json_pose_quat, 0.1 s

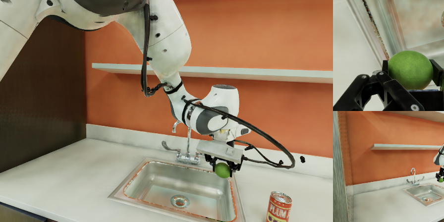R 558 -419 101, 28 -10 -95, 27 96 -2, 57. Camera -72 -363 427, 95 28 -17, 29 -95 6
{"arm": {"position": [0.558, -0.419, 0.101], "rotation": [0.148, 0.135, 0.979, -0.033], "gripper": 0.057}}

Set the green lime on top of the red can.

{"arm": {"position": [0.543, -0.452, 0.128], "rotation": [0.152, 0.189, 0.970, -0.033], "gripper": 0.018}}
